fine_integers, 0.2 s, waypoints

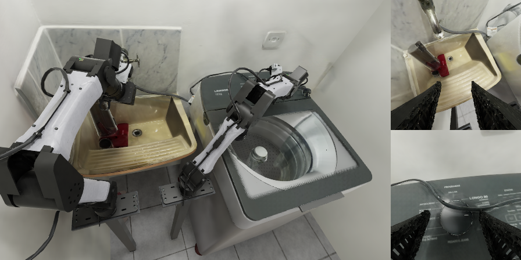R 355 -593 393, 88 -6 -47, -10 -99 -5, 89. L 286 35 436, 54 -24 -81, -37 -93 3, 56. Camera -255 15 904, 58 -30 -76, -29 -94 15
35464,-59323,39322,26860,-1696,16072,8907,28601,3509,43626,28102,-5220,9119,5578

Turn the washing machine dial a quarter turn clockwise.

35631,-60084,37850,26949,-2140,15699,8958,28107,4771,43230,28310,-4796,9361,5638
